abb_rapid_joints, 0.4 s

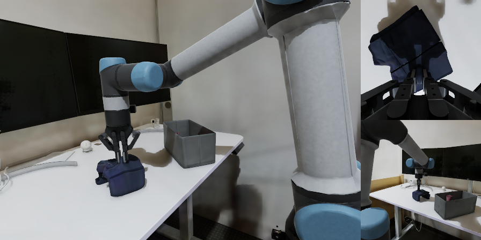R joints -178 -78 101 -113 -90 55, 542 154 113, -1 1 -100, -80 -60 1, 10. Camera 47 555 366, 54 -81 -22, -84 -55 -3
MoveAbsJ [-178.0,-77.5,101.5,-113.3,-89.7,55.1], vmax, fine, tool0;
g_MoveTo 9.6;

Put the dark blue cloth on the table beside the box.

MoveAbsJ [-176.9,-79.3,105.4,-115.7,-89.6,56.0], vmax, fine, tool0;
g_MoveTo 0.0;
